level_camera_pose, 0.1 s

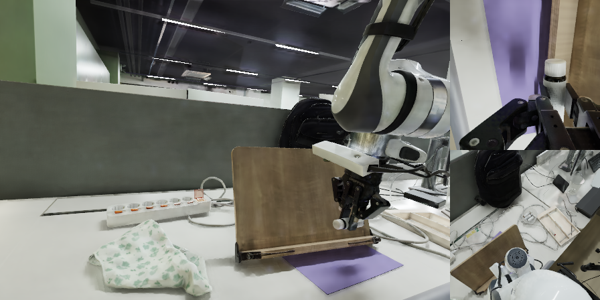R 301 208 493, -6 99 14, -30 -15 94, 23. Camera 308, 1 12 99, 100 -7 0
R575552373494599514470485594023

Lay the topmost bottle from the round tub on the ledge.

R565551372495599515470484594000
